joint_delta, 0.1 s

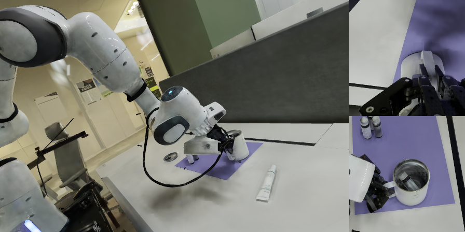R joints -48 53 28 -119 -7 189 -43, 633 -164 66, 48 14 -86, -26 96 1, 15. Camera 180 -693 407, 48 86 -19, 77 -51 -39

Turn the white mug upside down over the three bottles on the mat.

R523429499489561392587485
